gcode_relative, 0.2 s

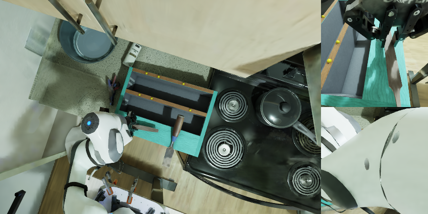R 516 104 172, 4 -32 -95, -99 -16 1, 22. Camera 597 6 1172, 4 2 -100, 35 -94 0

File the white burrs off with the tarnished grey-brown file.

G91 G1 X0.6 Y-0.9 Z-6.7 A0.2 B-0.1 C-1.0 S0.0
